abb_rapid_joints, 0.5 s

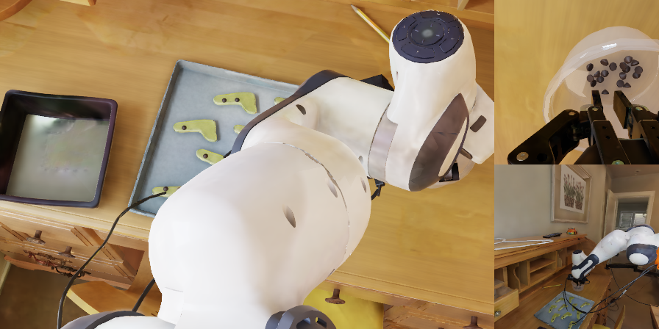R joints 13 58 -38 -88 20 144 62, 679 -284 21, 2 -35 -94, 100 8 0, 16. Camera 323 -14 843, 36 3 -93, 8 -100 0
MoveAbsJ [12.9,58.1,-38.3,-88.2,20.3,144.1,62.4], vmax, fine, tool0;
g_MoveTo 15.6;

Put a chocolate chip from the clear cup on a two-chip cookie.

MoveAbsJ [12.8,58.8,-38.1,-87.9,20.3,144.3,62.4], vmax, fine, tool0;
g_MoveTo 16.1;
